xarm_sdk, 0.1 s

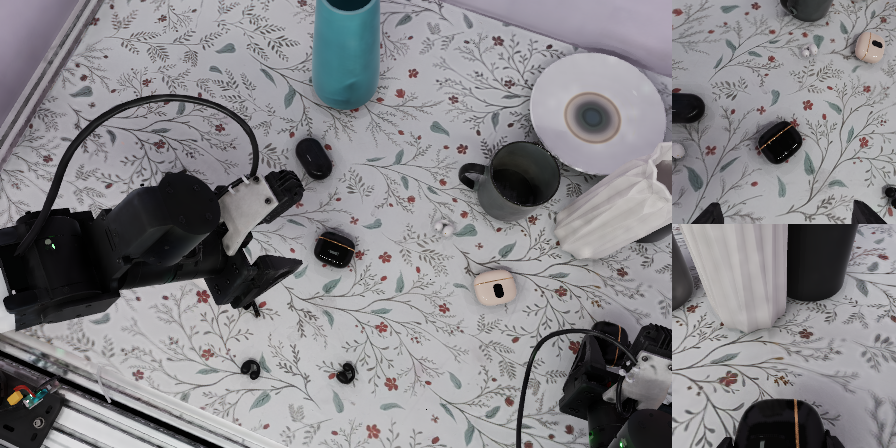R 346 -312 62, 86 5 -51, 7 -100 1, 46. L 302 103 149, 49 -52 -70, -62 -77 14, 66. Camera 185 -14 757, 25 10 -96, 37 -93 0
right.set_servo_cartesian([346.1, -311.8, 61.5, 178.4, -59.5, 5.4])
right.set_gripper_position(416)
left.set_servo_cartesian([301.7, 102.8, 148.6, 168.5, -44.3, -30.9])
left.set_gripper_position(605)

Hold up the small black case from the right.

right.set_servo_cartesian([339.1, -299.7, 75.4, 179.1, -62.1, 22.6])
right.set_gripper_position(376)
left.set_servo_cartesian([293.3, 102.6, 192.6, 167.2, -53.6, -46.5])
